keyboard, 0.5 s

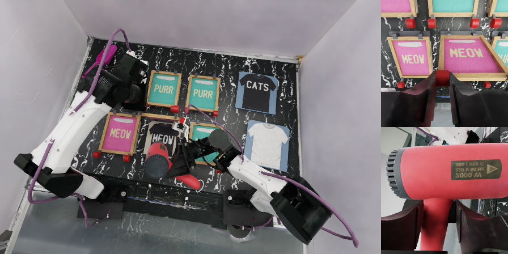R -64 641 56, -95 0 -32, -14 89 43, 54. L -172 629 278, 4 92 39, 99 0 -12, 20. Camera 856, 1 95 30, 100 -1 0

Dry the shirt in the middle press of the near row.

R> a12 f3 s12 i3 j2 x19 L> x3
